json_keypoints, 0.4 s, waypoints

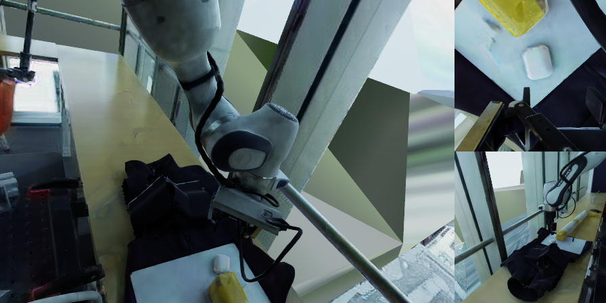R 658 -103 128, -2 0 -100, -71 71 2, 64. Camera 305 -414 608, 56 67 -48, 82 -49 29
{"arm": {"points": [660.7, -103.1, 247.6, 688.2, -132.5, 126.9, 628.6, -72.8, 128.3]}}

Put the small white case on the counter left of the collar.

{"arm": {"points": [660.9, -126.8, 244.5, 695.7, -148.7, 124.2, 623.6, -105.8, 124.8]}}
